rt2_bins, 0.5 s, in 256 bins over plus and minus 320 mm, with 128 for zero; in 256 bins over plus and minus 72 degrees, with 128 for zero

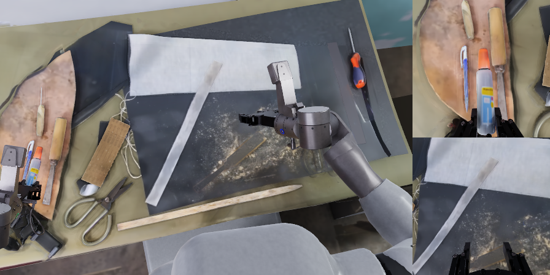R 396 -157 166, 42 36 -84, 6 -93 -37, 49. L 349 453 113, 45 -4 -89, -33 -94 -12, 25. Camera 108 28 1301, 22 -5 -97, -21 -98 0

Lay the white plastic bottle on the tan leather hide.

0 128 128 128 128 128 128 72 128 129 128 129 128 128 217
